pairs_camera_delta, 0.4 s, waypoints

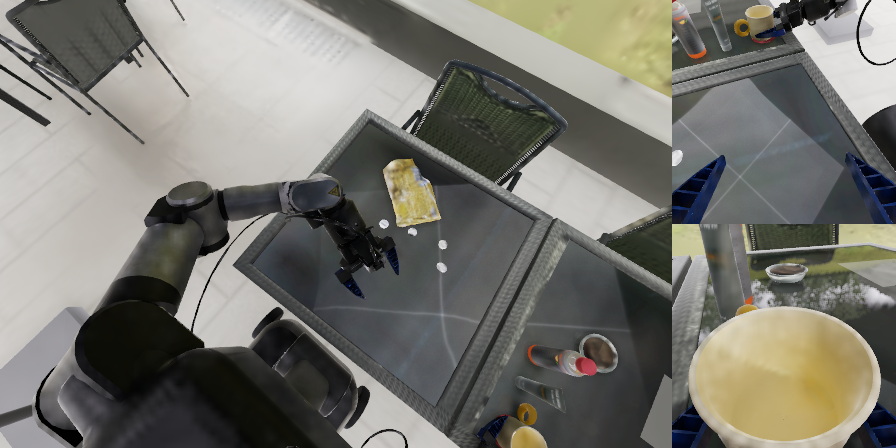R 488 574 724, 76 -46 46, 61 76 -23, 89. L 108 148 679, 49 82 30, -82 55 -17, 101. Camera 889, 0 -30 -95

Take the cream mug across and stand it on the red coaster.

R: position x=-27 y=+15 z=-15 rotation rx=-0.3 ry=-0.5 rz=-0.4 grip=+13 | L: position x=+0 y=+0 z=+0 rotation rx=+0.0 ry=+0.0 rz=+0.0 grip=+1
